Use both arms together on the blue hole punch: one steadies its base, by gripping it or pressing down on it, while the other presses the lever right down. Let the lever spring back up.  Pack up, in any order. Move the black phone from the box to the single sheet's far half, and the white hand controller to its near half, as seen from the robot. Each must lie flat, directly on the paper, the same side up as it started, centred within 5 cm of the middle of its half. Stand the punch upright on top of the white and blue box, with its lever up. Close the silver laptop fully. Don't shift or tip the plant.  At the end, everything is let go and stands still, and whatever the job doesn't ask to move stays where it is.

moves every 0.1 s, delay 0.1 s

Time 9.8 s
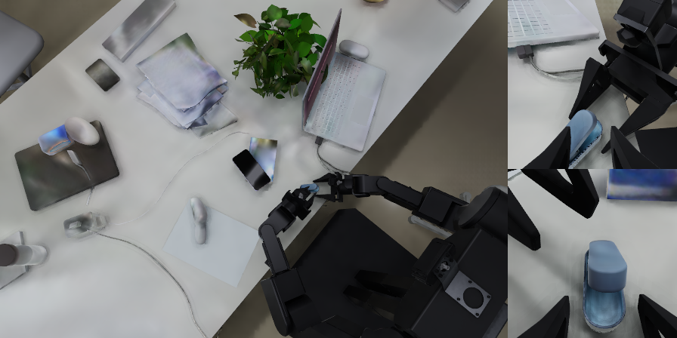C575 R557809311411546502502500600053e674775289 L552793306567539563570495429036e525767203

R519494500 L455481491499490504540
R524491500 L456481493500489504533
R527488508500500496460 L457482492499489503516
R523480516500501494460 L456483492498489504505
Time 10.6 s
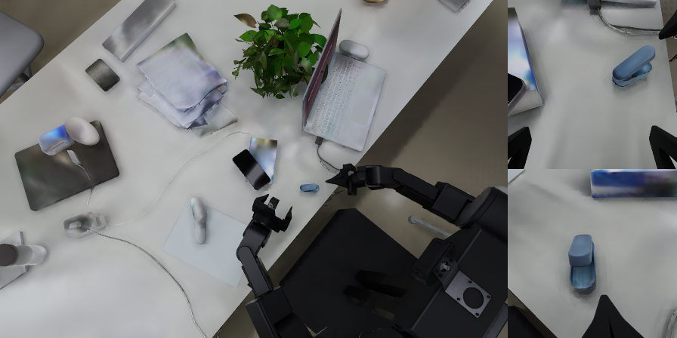C575 R567798317417555503506504600000e680771291 L523793296545554571587490452089e517762190

R496477523502501498500 L471482496501493503500
R499480523502502496500 L471481496502494503500
R500481524500503492500 L464482495500491503500
R495471532502503494500 L455483491498489504500
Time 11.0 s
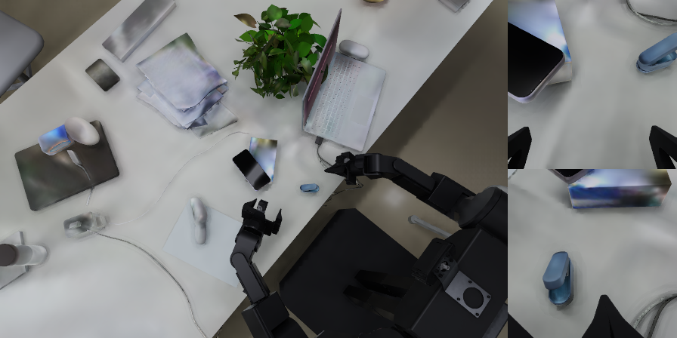C575 R565790325422562505509504599000e676772298 L513793293536559572592489462089e516761187

R496476525502502498500 L467483495500493503500
R499480523502502497500 L468480498501493503500
R501482523499502492500 L461481497500490503500
R495471532501503493500 L452481493499488504500
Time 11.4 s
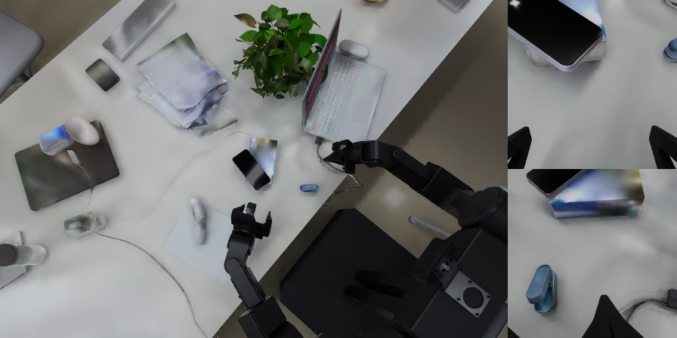C575 R563783332425566506512505599000e670771304 L505794290528564571595489472089e515759184

R496478525503502497500 L463482495500492504500
R499484521501502496500 L466481496501493503500
R502486523498503492500 L461482495499490503500
R495474533500503493500 L452482492498488504500
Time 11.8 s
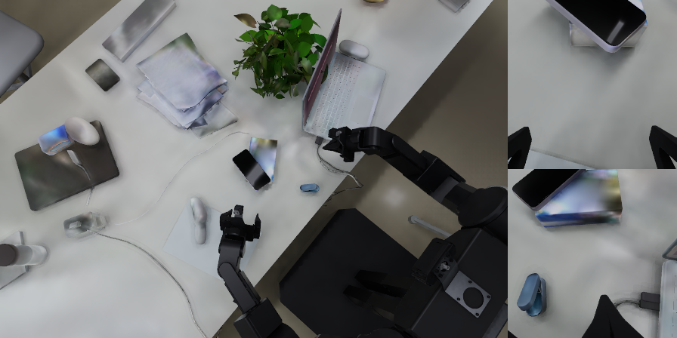C575 R560773341432573508516504599000e663768315 L492794286517570569598490485089e513757183

R497484526501503495500e497477536 L464480496501492504500
R500490523500503494500e502472536 L465480496500492504500
R504492524500501488500 L461483494498490504500
R496478533500503491500 L452481493498489505500
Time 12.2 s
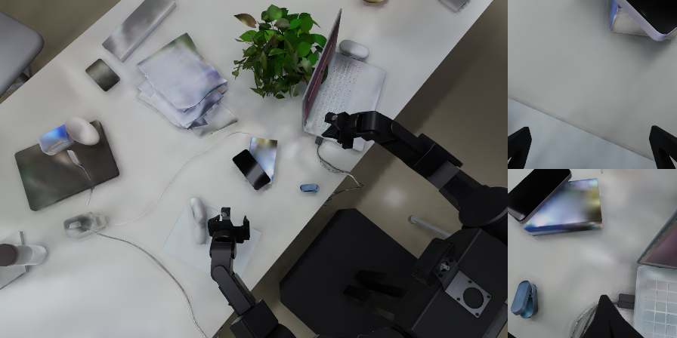C575 R559764349438578509519504598000e658761327 L482795283508575566600491498089e511755182

R496484524500503496500e496472530 L463480495500493504500
R501491523499504494500e502468530 L464481495500492504500
R506493527499503488500 L460483493499490504500
R496477534500504491500 L454481492498488505500
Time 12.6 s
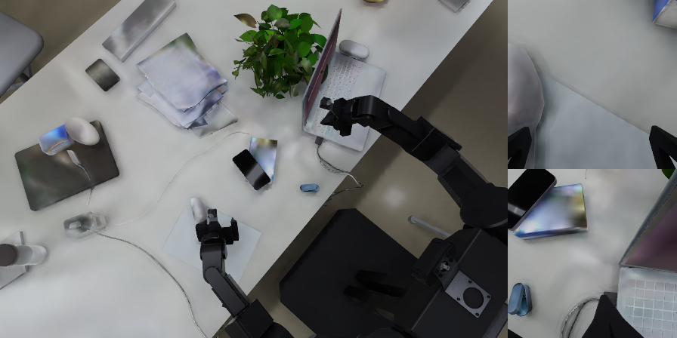C575 R556756357445583510522503597000e654751338 L471795280499579562599494509089e509753183

R497484525500504495500e495469524 L464479495500492505500
R500490524499504494500e500465524 L473479498502495504500
R507492530499504488500 L473482497501494503500
R499479536499505491500 L470481497500494503500
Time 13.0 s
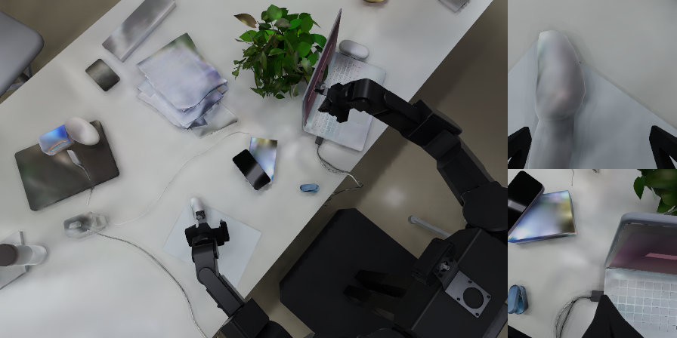C575 R553748364451587510525503597000e649739348 L462795277492582557598497519089e507751184

R502484528501504494500 L476479499502496504500
R505492529500505492500e501461516 L483479502503498503500
R504497528497505491500e498459515 L488481502503499503500
R503488535501506492500 L488481502504499503500e498498500
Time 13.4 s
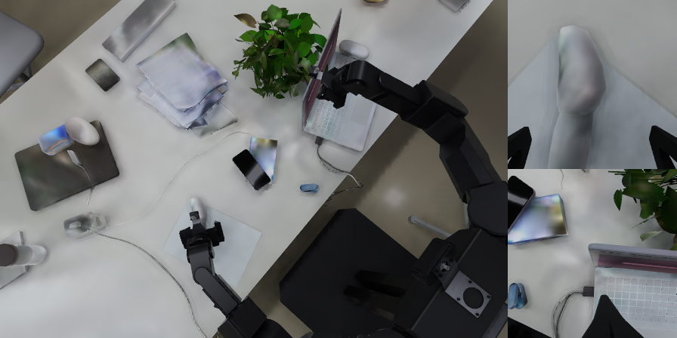C575 R551741370457590509527503596000e646726355 L458795276489583555597498523089e506750185

R505487532500506494500 L489480503504499503500
R506499522499505495500e500474507 L490481504504498502500
R507504521499504495500 L495486505503500502500
R509503522500504495500 L497488504
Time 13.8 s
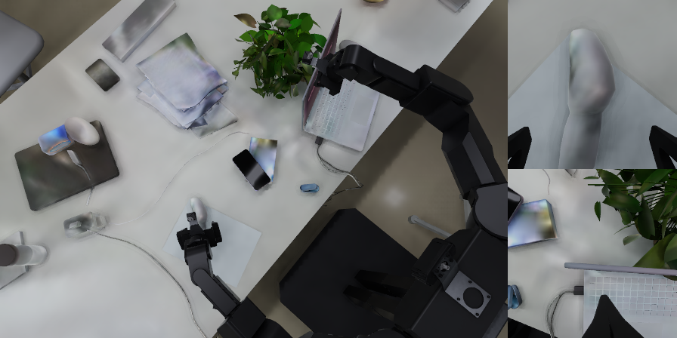C575 R548736378464593511530501596000e641712359 L455793275487582555597499524089e506750185

R507502520499505496500 L498492502
R504502515499503497500e500478504 L498495501
R502503514499503497500e500475504 L499498500
R509502519501504495500
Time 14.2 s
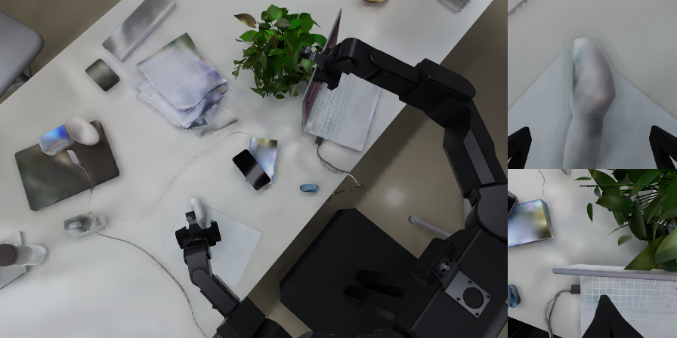C575 R547735381467594509530501595000e640707360 L455791276486582556597500524089e505749185

R511502521500505497500
R509504518500504497500
R508503513499503498500e503484502
R506503509499503499500e504486502
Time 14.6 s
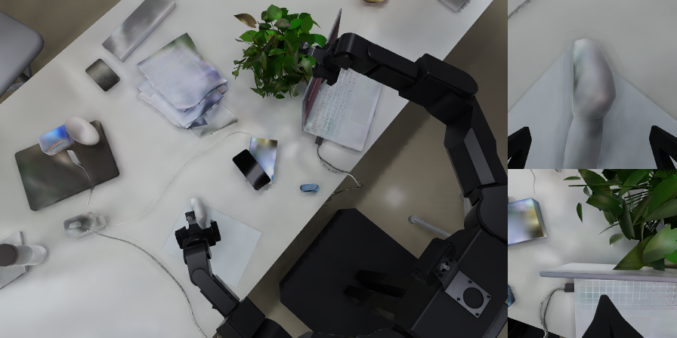C575 R547735385469595510532501595000e639703361 L455791276486581557597500524089e505749185

R510502511501503498500
R511503511501504499500
R510503510500503499500
R509504509
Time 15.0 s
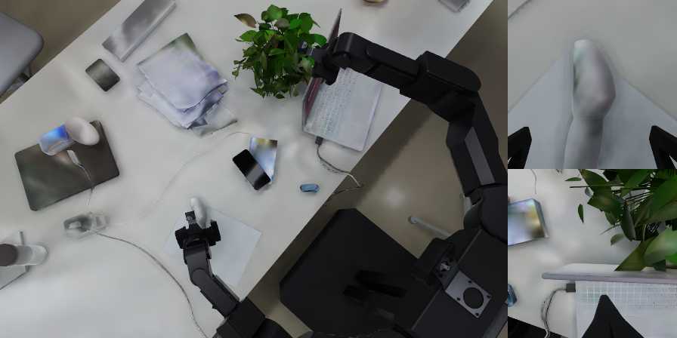C575 R547735385470595510532500595000e638700361 L455791276486581557597500524089e505749185

R507503507
R504502504
R502501502
R501501501
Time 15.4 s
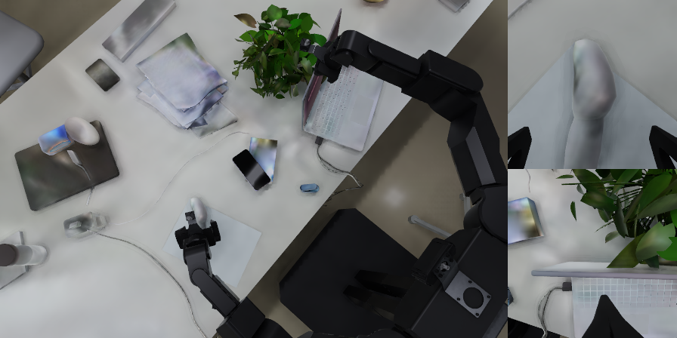C575 R549735387470595511534500594000e639700361 L455791276486581557597500524089e505749185

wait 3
R488506505 L498507506
R476511510500500498500 L497514512
R465518509499500497500 L497524517
R457518503e453490496 L502529524
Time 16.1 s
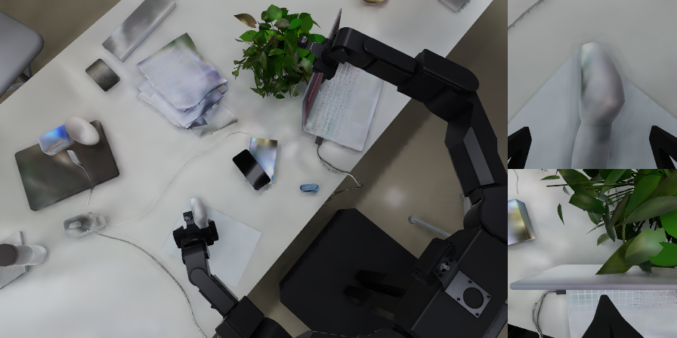C575 R546739392472595511535500594000e635699361 L452792278484580558597501525089e505749187

R466516504499500499500e459488495 L504528524498501498500
R485522505500501497500 L501525517497501498500
R491531501 L500522513
R495527496 L501516509
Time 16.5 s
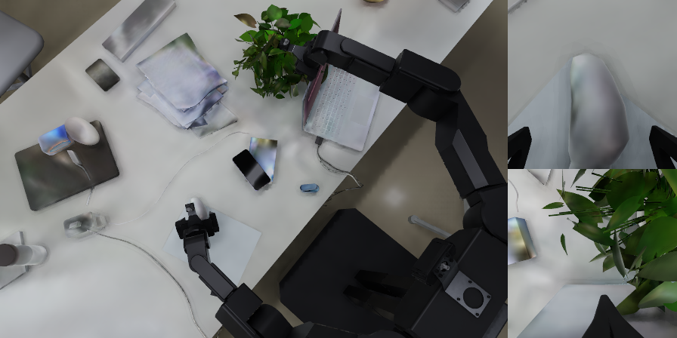C575 R536746394472595511536500593000e624698359 L452801285485580558597500524089e504748196

R507523487499498498500 L504517509
R514512483 L503518510
R525502480500496500500e533498505 L504514508
R532496482e539493505 L505508505
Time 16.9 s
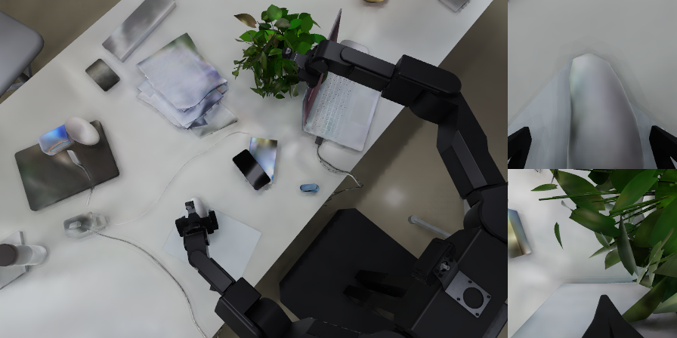C575 R540753392473596510536500593000e628701360 L451806287485581557597500525089e503747200

R533496483501497498500 L504504504
R531499482 L504504504499501500460
R534504479499497499500 L503503504499501500460
R536508477498497499500 L504504504499501500460
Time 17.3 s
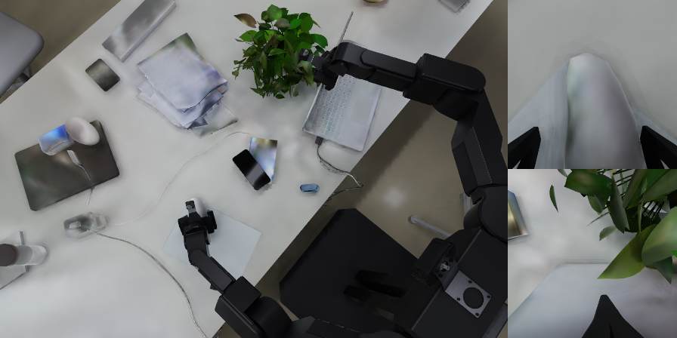C575 R553750389472595512536499593000e642699361 L451806287486581557597500524065e503747201

R536511477500498500500 L503502503500500500481
R535513477500498502500 L503502503500500500481
R536515477500497502500e539497493 L504502503500501499481
R535518477500497502500e537497492 L503502502
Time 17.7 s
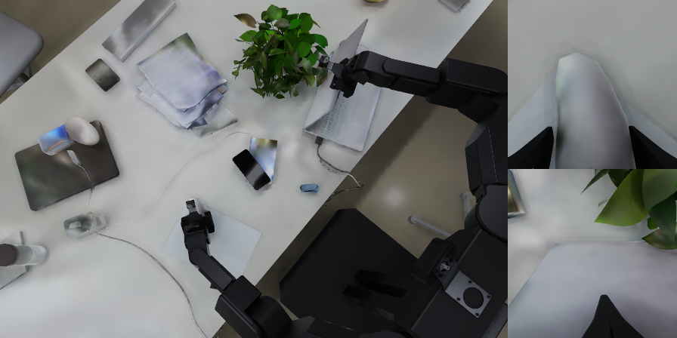C575 R566752384468594513537499593000e658699359 L451807288486581557597500524055e503747201

R534521477501497502500 L502502501
R534524477501498503500 L502502500
R533527477500498503500
R531530477500497503500
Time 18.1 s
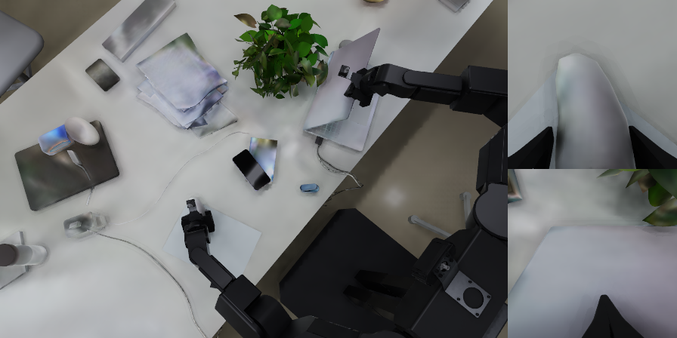C575 R577756380462591516536499593000e671697356 L452807288486581557597500524055e503747202

R530532478500497503500
R529534477499498502500
R527535478500498502500
R524535478500497503500
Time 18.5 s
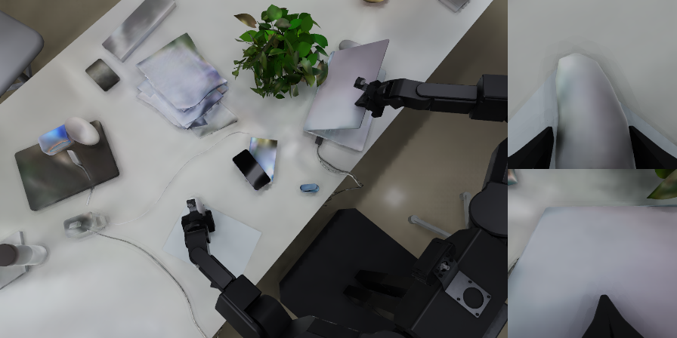C575 R589767376453586519537499593000e682695352 L452807288486581557597500524055e503747202

R522537479500497503500 L499494500
R520538481500498503500 L499488500
R518539481499498503500 L499483500
R517541483500498504500 L497478501
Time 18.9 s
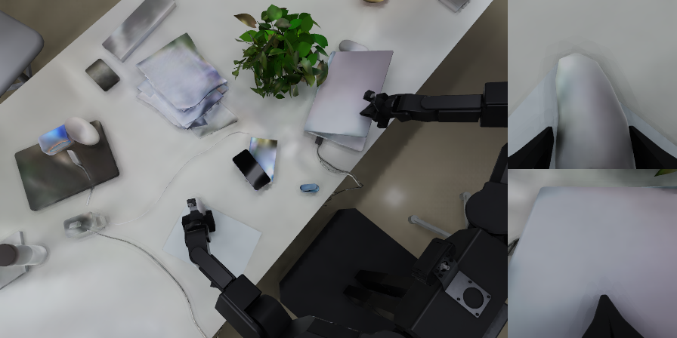C575 R596778372445581522536499593000e685696350 L453806288488582555597499523055e503747202

R517543487500499504500 L495476499502499502490
R515541489499500502500 L493477497502499502490
R510536491499500501500 L493484495
R503531491500499502500e495521500 L492491494
